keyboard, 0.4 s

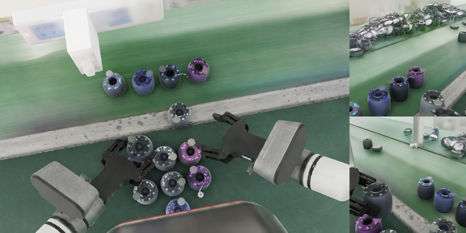R 73 683 170, -70 56 44, 52 -1 85, 64. L -72 682 134, 50 49 72, 82 -1 -57, 51. Camera 783, 0 96 29, 100 0 0

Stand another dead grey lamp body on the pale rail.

R> a1 f3 s37 k1 q2 l1 L> d4 f24 w43 e1 x10
